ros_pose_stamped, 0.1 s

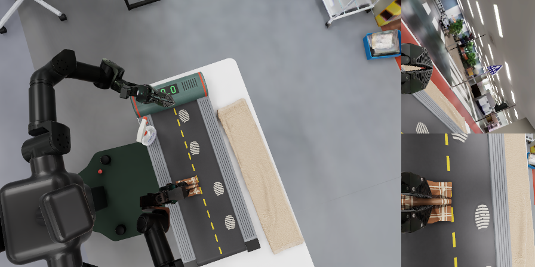R 415 -52 89, 57 1 -82, 0 -100 -1, 12. L 452 341 212, 84 -54 4, -48 -78 -39, 0. Camera 490 21 1477, 4 12 -99, 97 -25 1
right_pose: {position: {x: 0.4151, y: -0.0520, z: 0.0890}, orientation: {x: -0.954, y: 0.001, z: -0.299, w: 0.003}}
right_gripper: {position: 0.0116}
left_pose: {position: {x: 0.4518, y: 0.3408, z: 0.2119}, orientation: {x: 0.611, y: -0.324, z: 0.720, w: 0.060}}
left_gripper: {position: 0.0000}

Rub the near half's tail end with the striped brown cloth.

right_pose: {position: {x: 0.4170, y: -0.0524, z: 0.0865}, orientation: {x: -0.953, y: 0.001, z: -0.302, w: 0.002}}
right_gripper: {position: 0.0449}
left_pose: {position: {x: 0.4517, y: 0.3408, z: 0.2119}, orientation: {x: 0.611, y: -0.324, z: 0.720, w: 0.060}}
